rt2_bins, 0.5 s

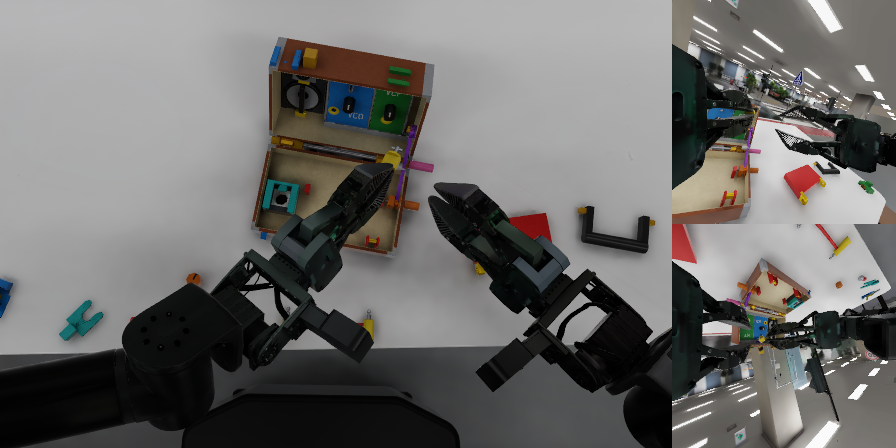R 463 -136 158, 71 68 -19, 32 -7 94, 28. L 491 -68 157, 76 -64 -13, -34 -22 -91, 5. Camera 303 -1 843, 17 -1 -98, 2 -100 2

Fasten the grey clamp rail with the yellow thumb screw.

0 127 134 110 168 181 117 219 140 153 125 73 158 158 255
